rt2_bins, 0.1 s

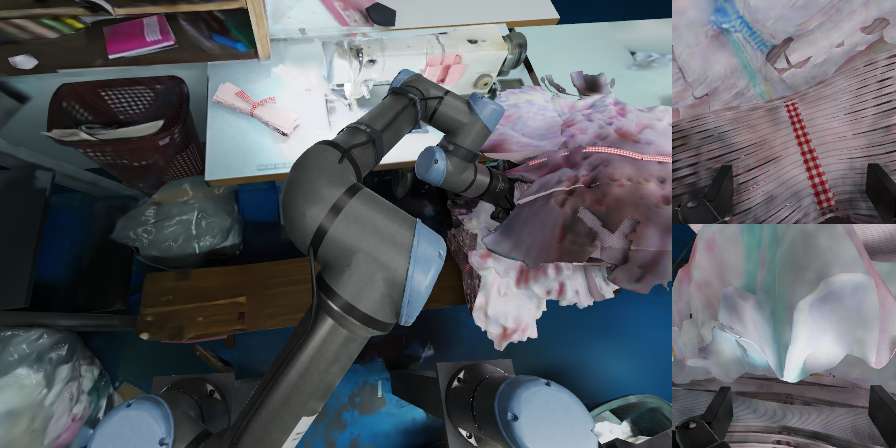R 374 -744 45, 28 85 -44, -96 28 -8, 88. L 436 -482 85, -8 -90 -43, 94 -21 26, 87. Camera 95 22 792, 38 -4 -92, -4 -100 3

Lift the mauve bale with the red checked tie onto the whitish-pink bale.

0 128 128 130 128 128 128 0 128 128 130 128 128 128 1
